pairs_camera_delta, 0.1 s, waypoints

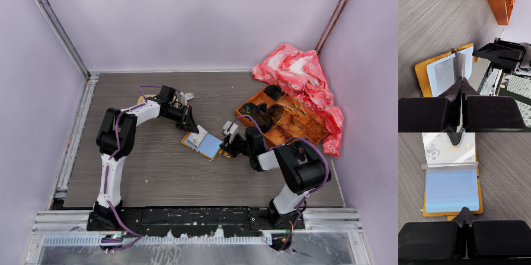R 97 56 1050, -75 -22 63, 55 -73 40, 0. L -11 -11 1057, 88 31 37, 44 -19 -88, 1. Camera 966, -2 -49 -87

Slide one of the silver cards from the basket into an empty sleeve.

R: position x=+1 y=+0 z=+2 rotation rx=-0.9 ry=+1.0 rz=+0.2 | L: position x=+6 y=+5 z=+0 rotation rx=-0.5 ry=+0.9 rz=+1.4 grip=-1
